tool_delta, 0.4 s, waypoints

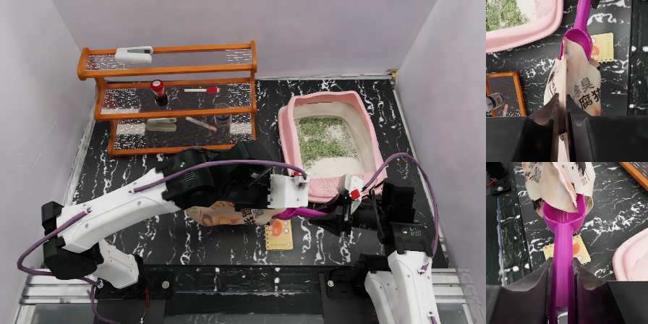R 172 765 300, -93 23 28, 31 9 95, 20. L 38 655 307, 62 75 25, -5 35 -94, 6. Camera 934, -1 86 51, 100 1 0

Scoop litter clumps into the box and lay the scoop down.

R487491493489487506480 L494505501496497501494
